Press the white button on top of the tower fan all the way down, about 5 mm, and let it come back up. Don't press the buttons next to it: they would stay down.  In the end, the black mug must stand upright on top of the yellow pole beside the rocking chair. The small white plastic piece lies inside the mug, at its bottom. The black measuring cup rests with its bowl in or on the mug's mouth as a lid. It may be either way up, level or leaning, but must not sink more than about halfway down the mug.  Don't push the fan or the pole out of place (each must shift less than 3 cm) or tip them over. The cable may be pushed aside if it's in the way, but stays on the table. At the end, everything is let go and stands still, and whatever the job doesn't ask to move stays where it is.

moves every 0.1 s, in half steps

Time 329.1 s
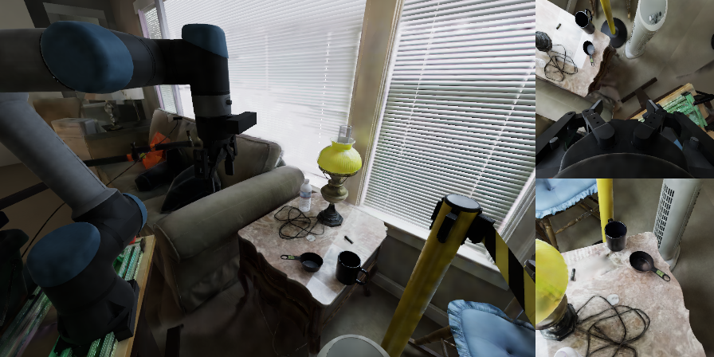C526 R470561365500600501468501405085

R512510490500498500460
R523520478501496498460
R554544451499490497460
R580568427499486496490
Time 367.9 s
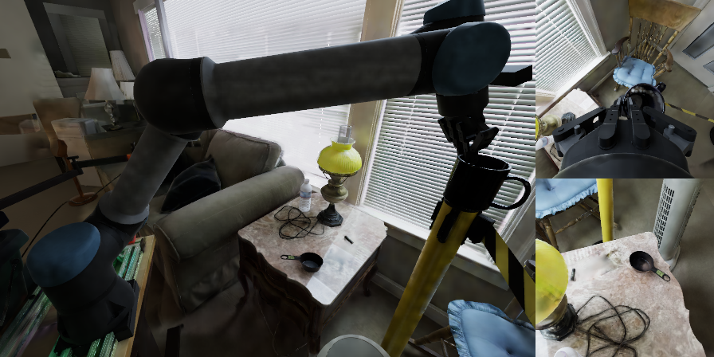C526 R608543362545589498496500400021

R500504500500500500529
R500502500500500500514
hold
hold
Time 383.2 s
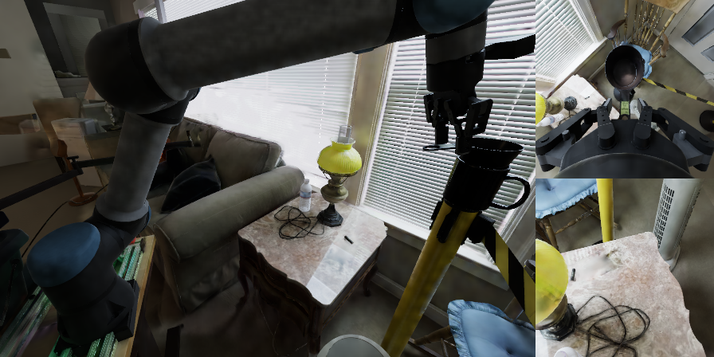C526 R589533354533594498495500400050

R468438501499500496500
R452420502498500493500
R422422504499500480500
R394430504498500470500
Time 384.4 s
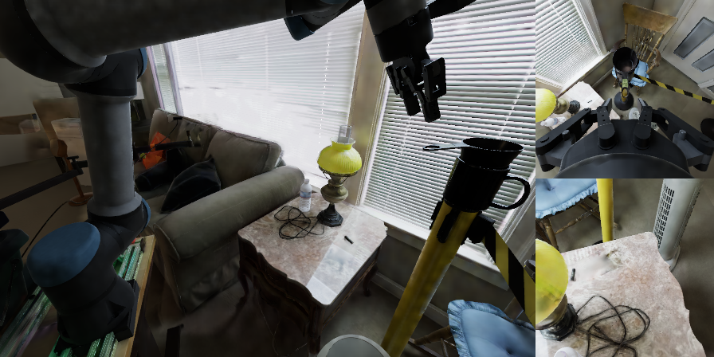C526 R571518355549587498495500400050

R501506498
R501504498
hold
hold
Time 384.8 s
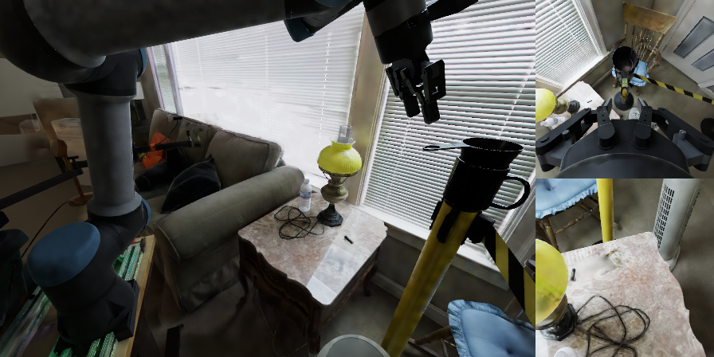C526 R570519355549587498495500400050

hold
hold
hold
hold
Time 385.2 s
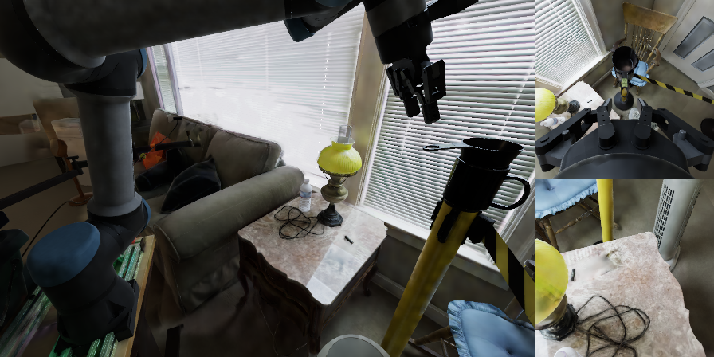C526 R570519355549587498495500400050

hold
hold
hold
hold
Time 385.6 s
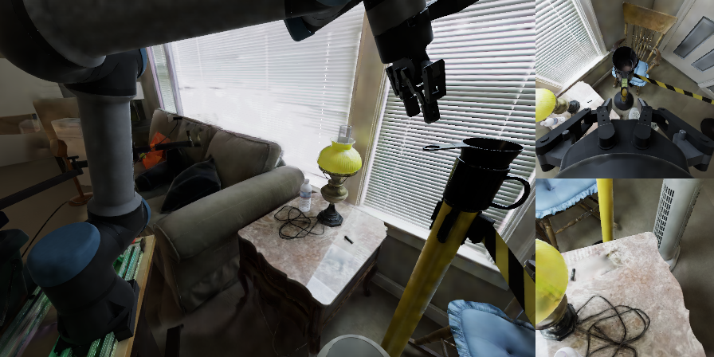C526 R570519355549587498495500400050

hold
hold
hold
hold
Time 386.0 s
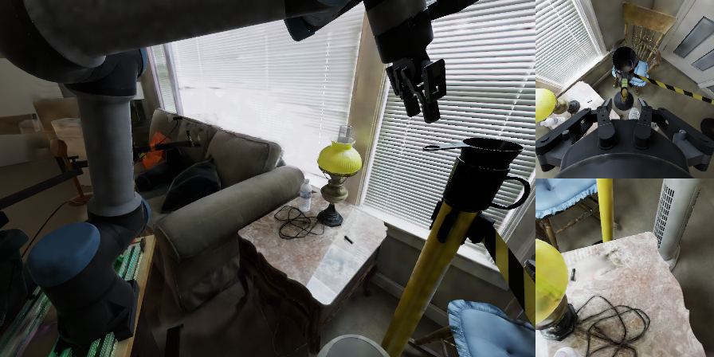C526 R570519355549587498495500400050

done
